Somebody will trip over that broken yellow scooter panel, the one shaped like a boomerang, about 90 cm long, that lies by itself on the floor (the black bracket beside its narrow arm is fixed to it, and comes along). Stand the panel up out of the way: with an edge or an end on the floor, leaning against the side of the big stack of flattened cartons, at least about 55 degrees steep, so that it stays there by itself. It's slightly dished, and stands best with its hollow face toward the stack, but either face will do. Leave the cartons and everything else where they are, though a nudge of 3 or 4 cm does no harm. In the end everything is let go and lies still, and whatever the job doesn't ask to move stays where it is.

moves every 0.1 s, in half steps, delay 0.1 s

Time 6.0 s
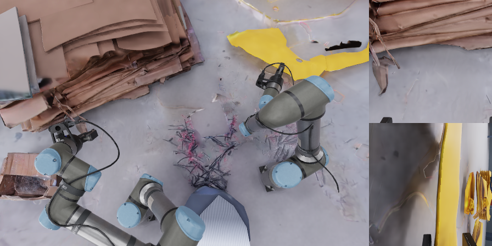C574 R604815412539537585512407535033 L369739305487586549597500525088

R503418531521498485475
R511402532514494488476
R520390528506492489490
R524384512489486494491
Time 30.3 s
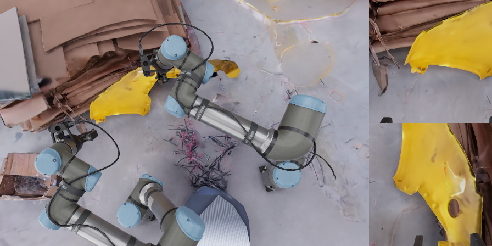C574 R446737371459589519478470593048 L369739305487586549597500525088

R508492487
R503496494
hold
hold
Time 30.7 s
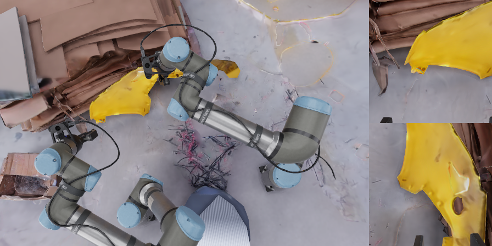C574 R447734369459589519478470593048 L369739305487586549597500525088

hold
hold
hold
hold
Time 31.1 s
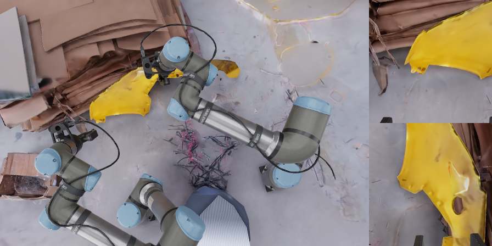C574 R447734369459589519478470593048 L369739305487586549597500525088

hold
hold
hold
hold
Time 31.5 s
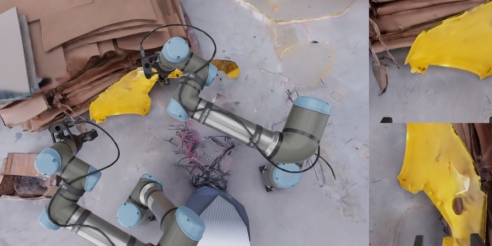C574 R447735369459589519478470593048 L369739305487586549597500525088

hold
hold
hold
hold
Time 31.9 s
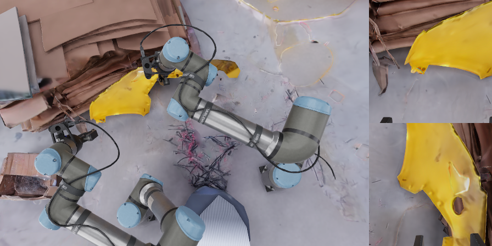C574 R447735369459589519478470593048 L369739305487586549597500525088

done
